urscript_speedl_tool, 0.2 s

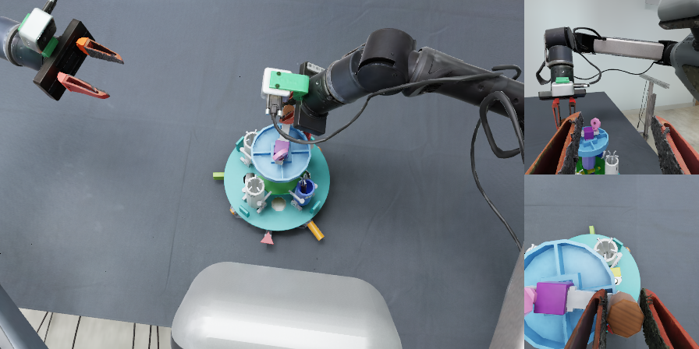R 45 741 310, -51 86 7, 12 -1 99, 21. L -212 604 305, 90 -13 -40, -41 -1 -91, 46. Camera 1027, 0 96 26, 100 0 0

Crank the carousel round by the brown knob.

speedl(in_tool([-0.051, -0.019, -0.030, 0.00, 0.00, 0.00]), a=5) # right
rq_move(223) # right
speedl(in_tool([0.000, 0.000, 0.000, 0.00, 0.00, 0.00]), a=5) # left
rq_move(112) # left
